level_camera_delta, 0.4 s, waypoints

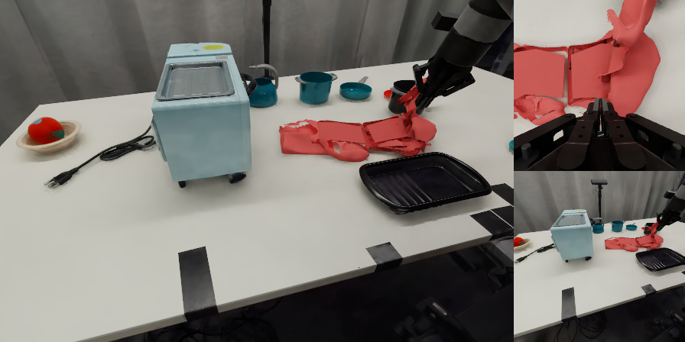R 379 263 575, -12 96 25, 98 15 -12, 2. Camera 405, -2 63 78, 100 3 0

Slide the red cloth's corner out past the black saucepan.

R480503552486500466498
